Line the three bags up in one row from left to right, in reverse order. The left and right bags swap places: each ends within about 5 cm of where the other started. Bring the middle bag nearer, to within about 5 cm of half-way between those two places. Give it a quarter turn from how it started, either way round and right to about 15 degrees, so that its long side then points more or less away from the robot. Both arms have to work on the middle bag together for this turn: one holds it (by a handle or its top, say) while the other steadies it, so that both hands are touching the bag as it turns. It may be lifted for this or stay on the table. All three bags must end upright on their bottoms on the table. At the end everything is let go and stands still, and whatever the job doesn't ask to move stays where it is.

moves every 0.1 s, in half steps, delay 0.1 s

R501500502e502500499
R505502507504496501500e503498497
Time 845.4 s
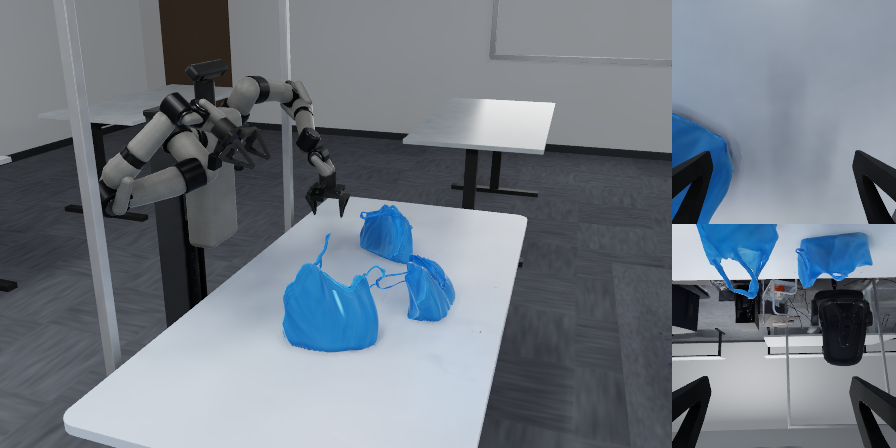C520 R455604641575561476532498595089e361624632 L496675742501600502405501533089e464587810

R510502511511494502500e506496494
R516502522518490504500e513492489
R521498533522486503500e515488484
R524494542529482502500e519486482
R525494546534480505500e522482479
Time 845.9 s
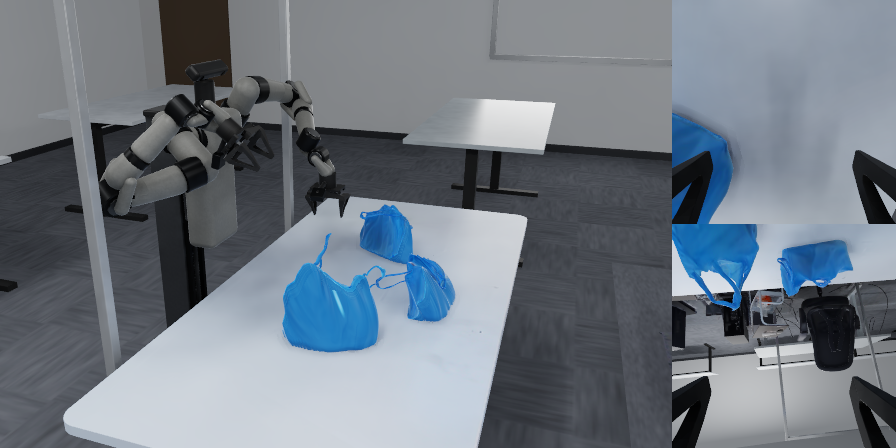C520 R459605645574566487528487595089e363623630 L496675742501600502405501533089e464587810

R527490550537480508500e526478478
R528486554539480509500e528476477
R531484555544480510500e530472476
R531480555546482511500e528472477
R530476553550484514500e530468476
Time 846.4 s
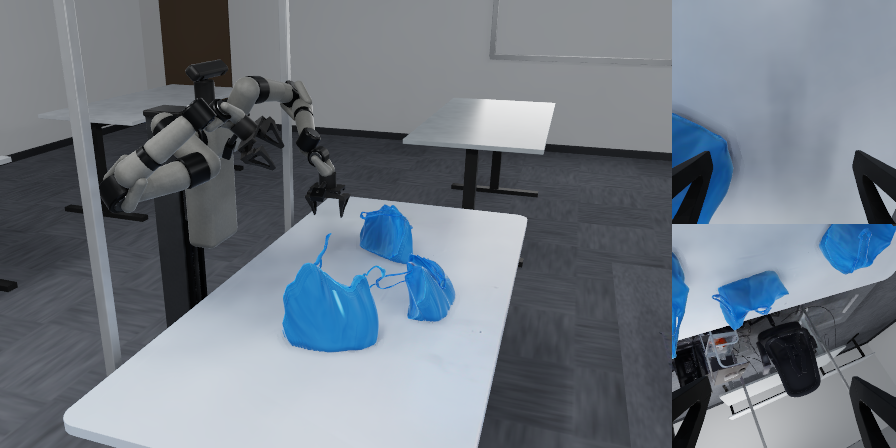C520 R467604657567570526516452586089e370617624 L496675742501600502405501533089e464587810

R531472550551486518500e532464478
R533470545552490519500e532462478
R538468539552494521500e531460480
R541468532555498523500e530456483
R547470523555502527500e529454485
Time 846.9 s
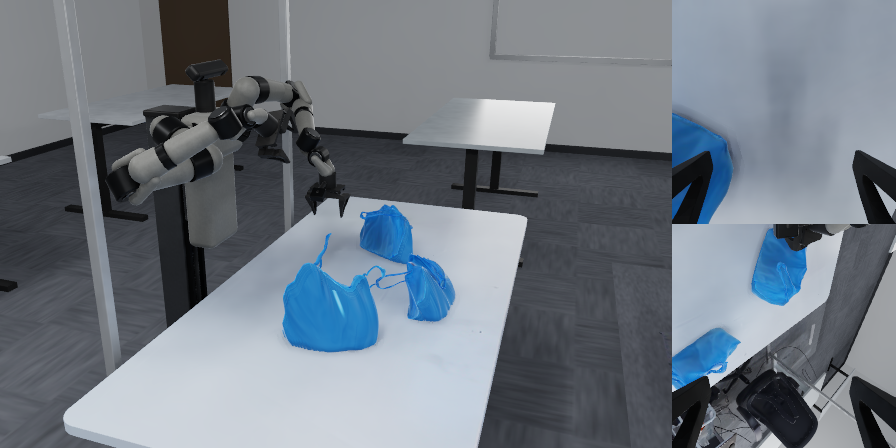C520 R476599667551560561525421557089e377609620 L496675742501600502405501533089e464587810

R550474514553506530500e527452486
R555478504551514530500e524450489
R559482493549520529500e521448492
R563500479546524534500e519450495
R564512466545528537500e518450498
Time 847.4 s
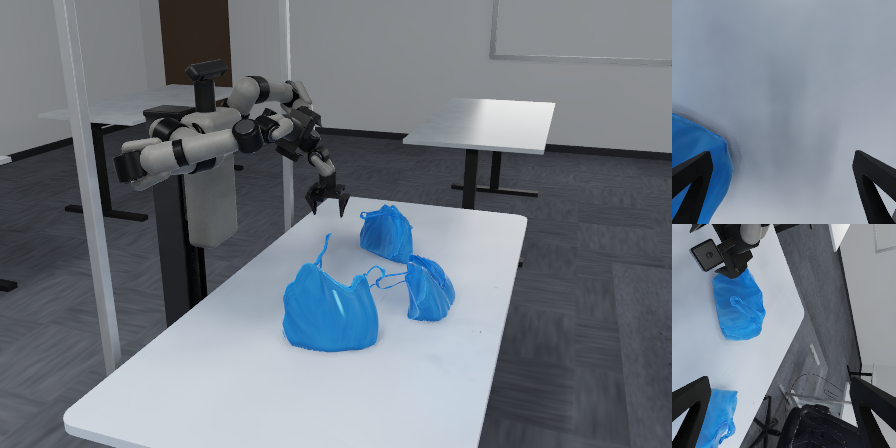C520 R489595667546541579553416513089e383598617 L496675742501600502405501533089e464587810

R565532455544534539500e514454497
R559542445540540539500e509452501
R550518444532540529500e504448505
R541522432529544528500e503432509
R532546414525550533500e501428515
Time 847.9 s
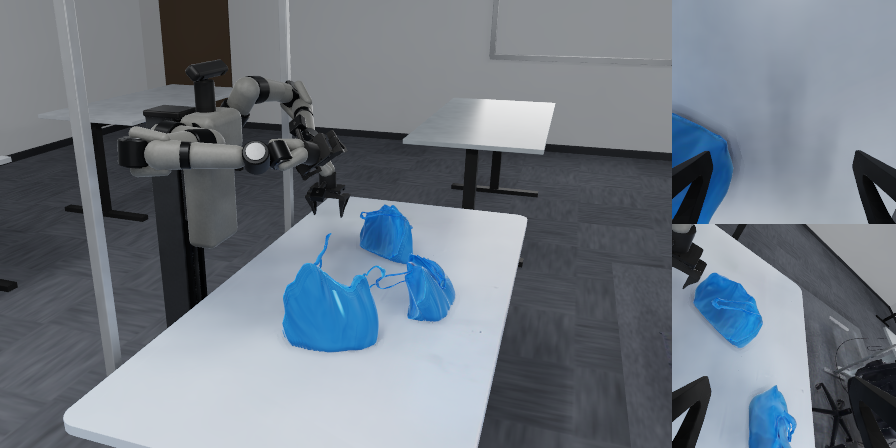C520 R502610653559533574576445465089e385588618 L496675742501600502405501533089e464587810

R520550403520550531500e497444514
R506558400520550531500e495454515
R491570395517552534500e491458516
R478568397513552531500e487460517
R468554399510550526500e486460520
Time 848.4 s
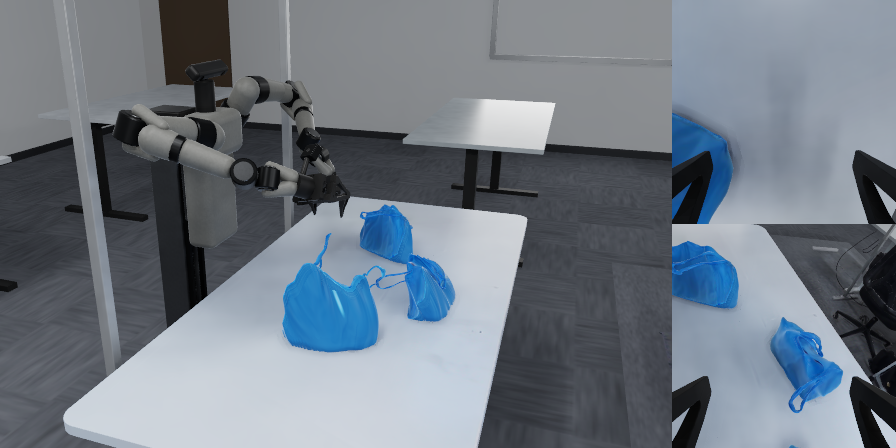C520 R502626631573542554567474430089e384577621 L496675742501600502405501533089e464587810

R456554401510548526500e486462520
R447552407507546525500e486466520
R441548413506544523500e483470519
R440542422503540520500e485474518
R441534430502536516500e487476517
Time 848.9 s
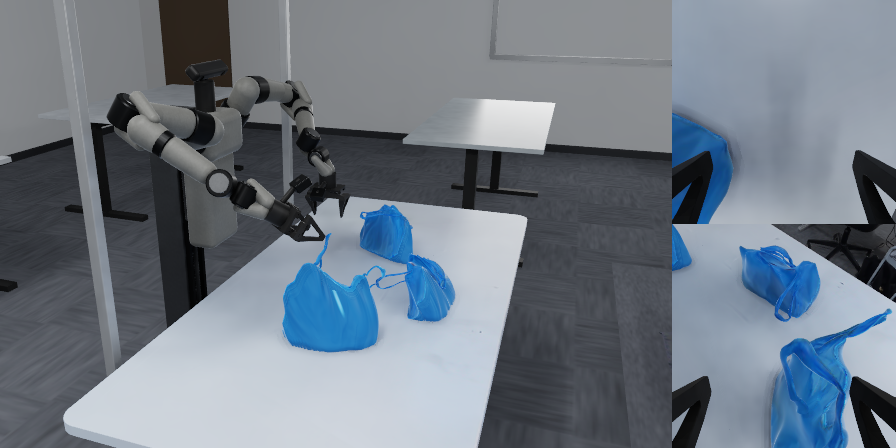C520 R489642611577557530539495408089e380570625 L496675742501600502405501533089e464587810

R445528441501532515500e486478516
R447524449501528515500e488482515
R457514458502524510500e490486512
R469508467500518506500e493490509
R480502475497512503500e496492506
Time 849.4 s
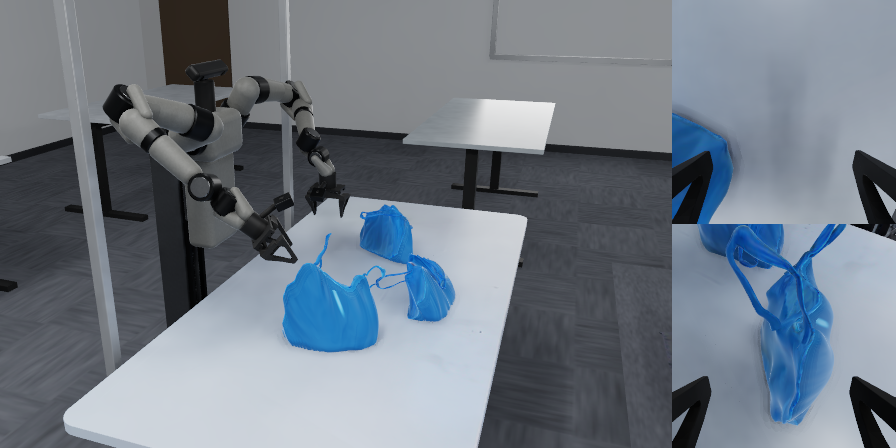C520 R476650600574566515518503402089e378566628 L496675742501600502405501533089e464587810

R492498484496508501500e497496503
R498496488
R499496492
R499498492
R498498490
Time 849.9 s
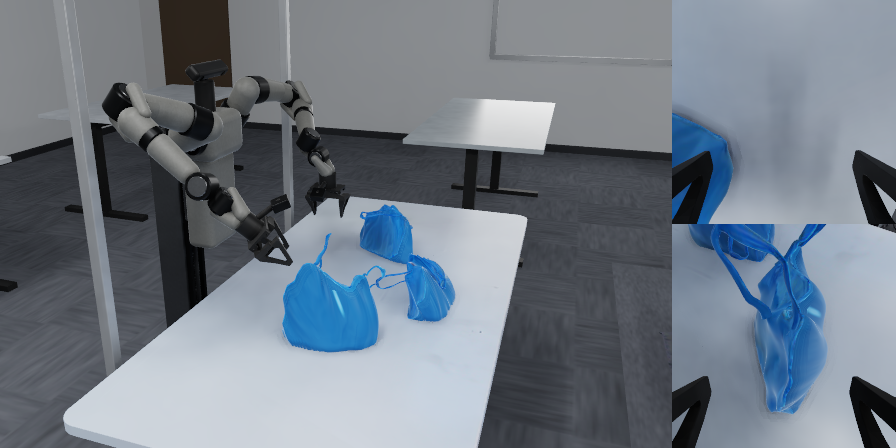C520 R475650599573567512515502401089e377565629 L496675742501600502405501533089e464587810

R500498494
R501498496
hold
hold
hold
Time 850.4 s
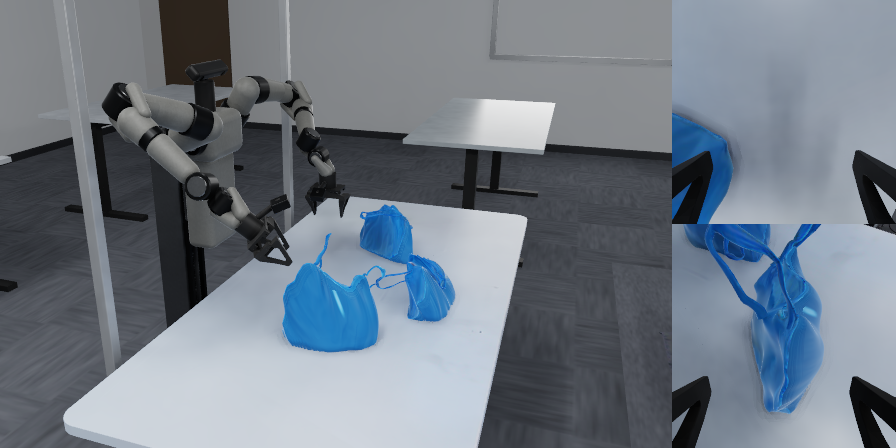C520 R474650598574567511514501401089e377565629 L496675742501600502405501533089e462586810

L484484504497498497500
L466468506491498493500
L459458511490496491500
L461460516490494491500e442428510
L467454508488494490500
L480444503488494485500
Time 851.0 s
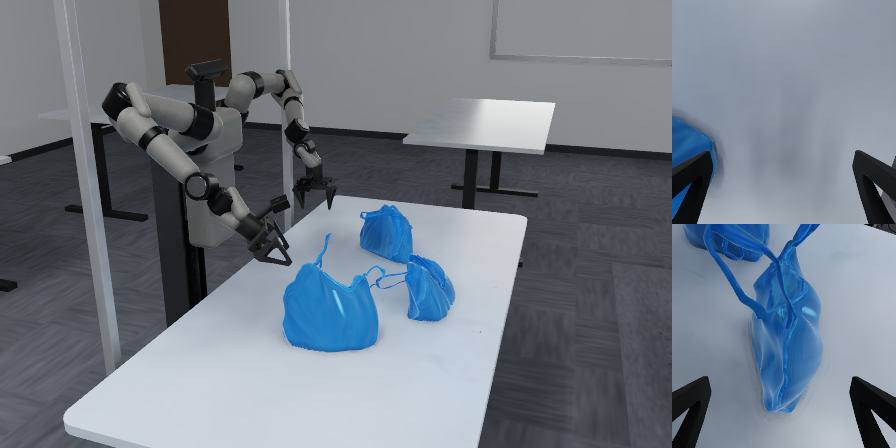C520 R474650598574567511514501401089e377565629 L484667743506600493405507530089e452576813

L482448502488492485500
L476450498485492488500
L490444495480488486500
L498440494476486487500
L530450502469482492500
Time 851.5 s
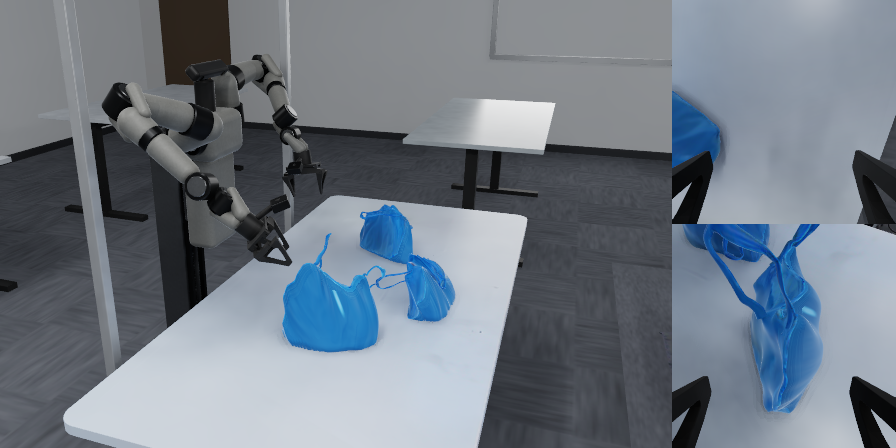C520 R474650598574567511514501401089e377565629 L480655743516597480404520519089e435566815

L557464509465480498500
L575488519473482501500
L574502516478488504500
L569510509479492508500
L544508503487496505500
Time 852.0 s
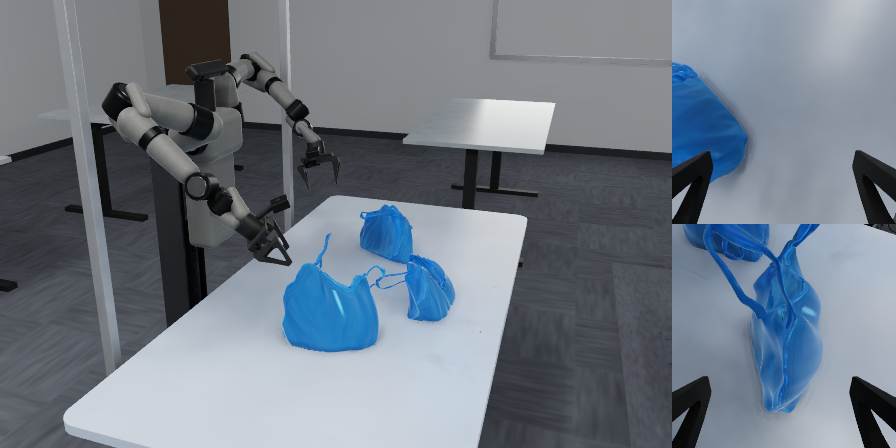C520 R474650598574567511514501401089e377565629 L494651745518590461402521503089e428565817

L544512499489496506500
L554516491486496507500
L575520496488494507500
L545518494491496505500e544502482
L543516489491498505500e544504480
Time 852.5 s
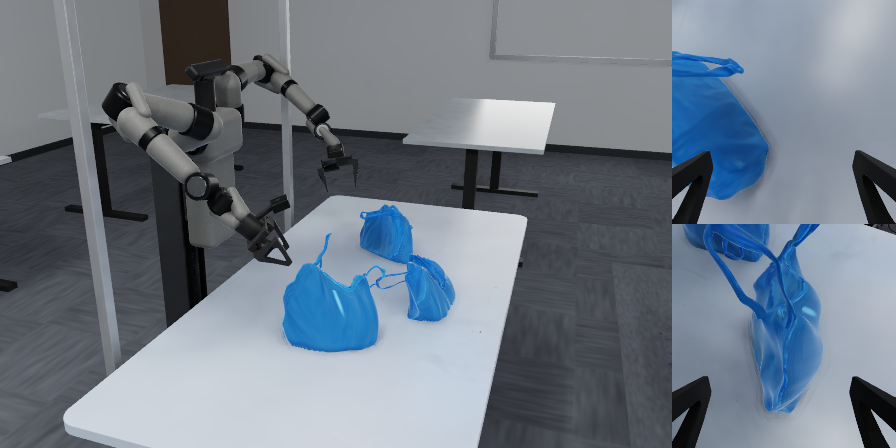C520 R474650598574567511514501401089e377565629 L510655746516586452401515494089e441567815

L557514488489496504500
L576514485486494503500
L542520491491496505500
L539522503488492507500
L554516508479490508500
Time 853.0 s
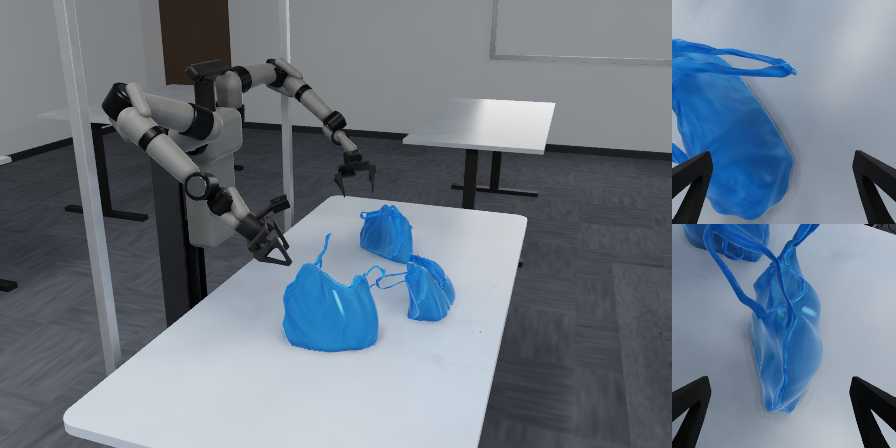C520 R474650598574567511514501401089e377565629 L522659745516582444401511488089e451570811

L566520517479486506500
L549524523479486506500
L533518522481488505500
L527512522484490504500
L524508519485492501500
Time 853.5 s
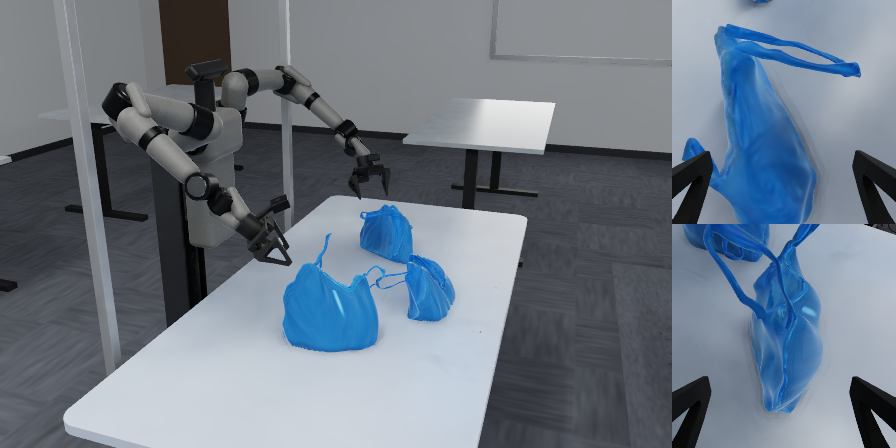C520 R474650598574567511514501401089e377565629 L535662751521572434403505475089e457575810

L514504510490496502500
L510510505492496501500
L513508500492496501500
L515510499494496500500
L511508494494498500500
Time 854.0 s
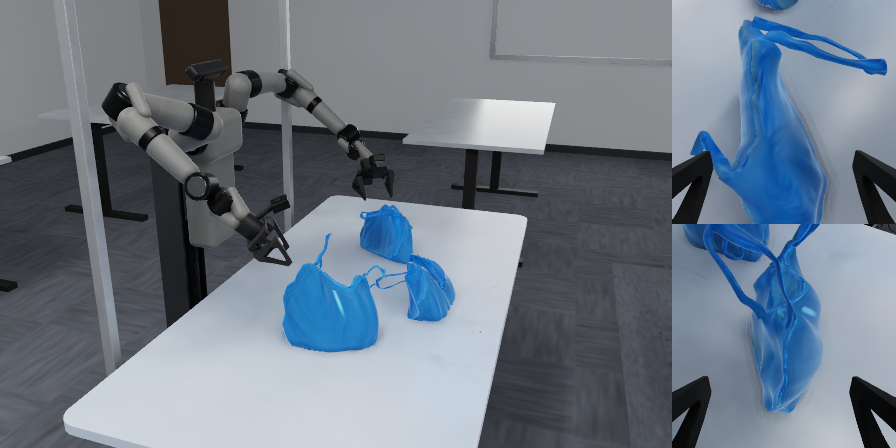C520 R474650598574567511514501401089e377565629 L538664753524568430405502470089e458578810

L511506494494498500500
L511506496494498500500
L512506498493498498500
L509506497494498500500
L504506494
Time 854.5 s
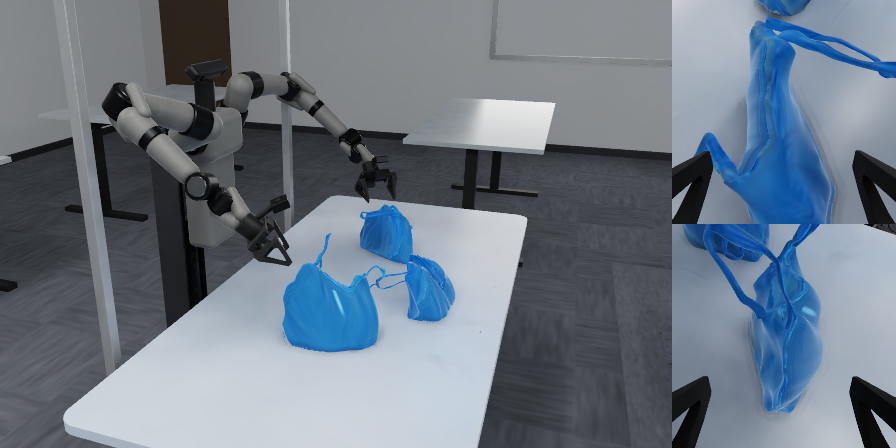C520 R474650598574567511514501401089e377565629 L541666753525564428405501468089e460581810

L502500495
L502498495
L501498496
L501498496
L501498496
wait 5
R511526500 L513516483501498497500
R522550501499504498500 L524532468501498496500
R536566506 L524540460
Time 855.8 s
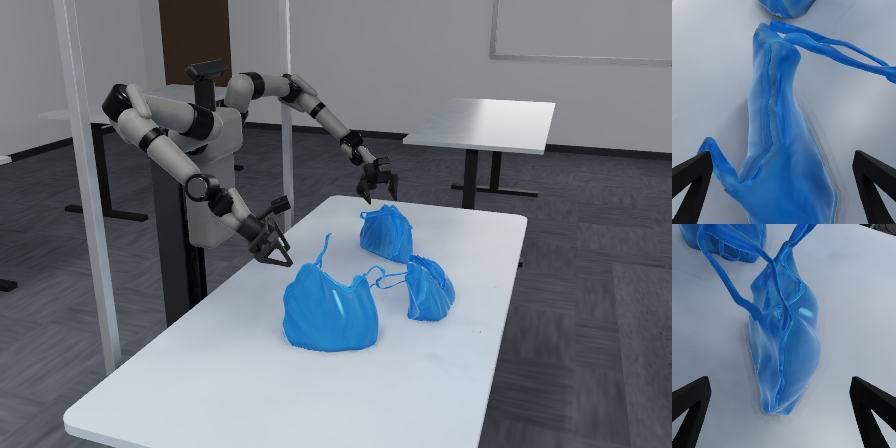C520 R477653597575566509512500401089e378568627 L544668750527563427406502467089e463583808

R538562512 L516538467499500498500
R532538507 L512524481
R524530506 L510518486
R523528504 L510514488
R523526504 L509514490
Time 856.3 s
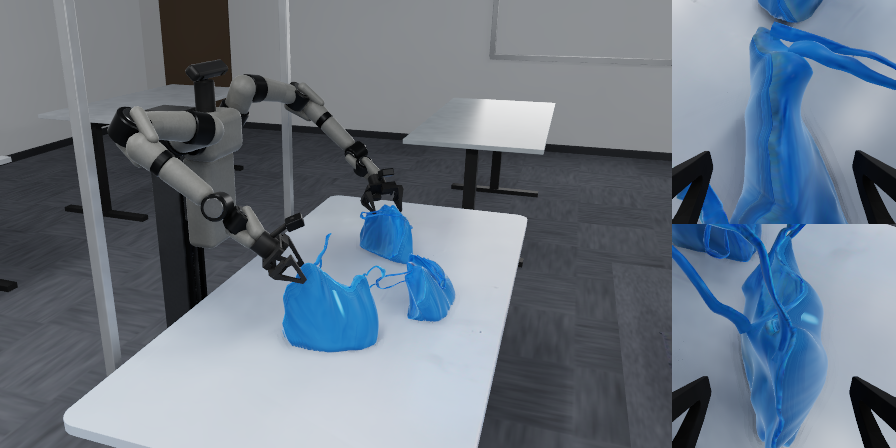C520 R484662598575566509511501401089e381579621 L546674743527562426406502467089e468589805

R517526505 L506514494
R511520502 L506510498
R509516501498500501494 L504508499502498499494
R509512501498500501494 L504508501502498499494
R507512502498500501488 L504508501502498499488
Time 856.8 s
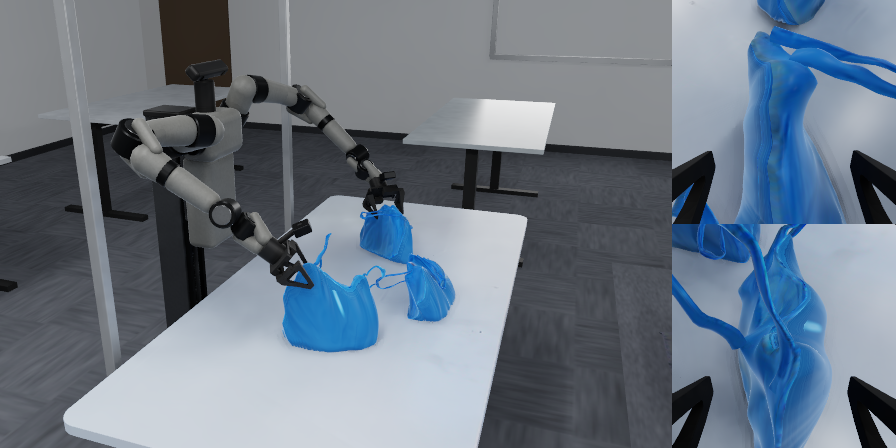C520 R488665599575565509511501401083e383585620 L547676741527562426406502467083e470590804

R507512502500500500488 L504508501504498499488
R509514501500498500490 L504508499504498499490
R509514501 L504508499
R503512503 L503506503
R499508504501500502488 L502506506503498501488
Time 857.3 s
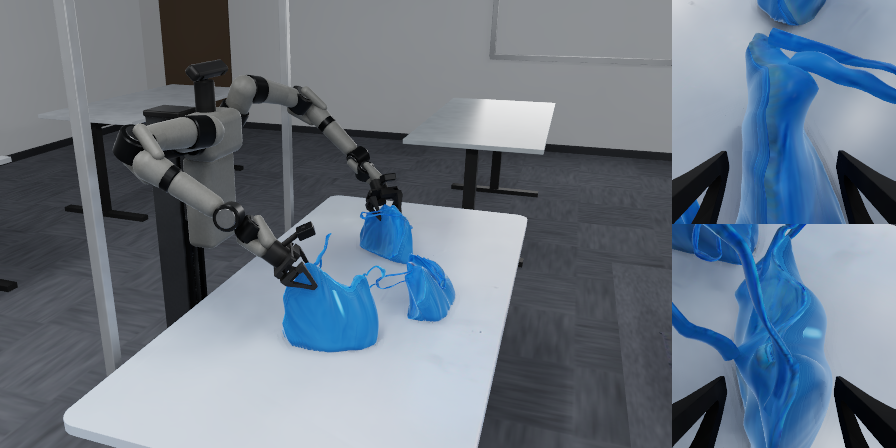C520 R490667599575565509511501401069e384588619 L547677739527562426406502467069e470591803

R499506503499500503494 L503506508503498501494
R501504502499500503488 L503504508503498501488
R501502502500498500488 L501502504502500499488
R503500501500498500488 L501500502502500499488
R501502504500498500488 L501502502500500500488
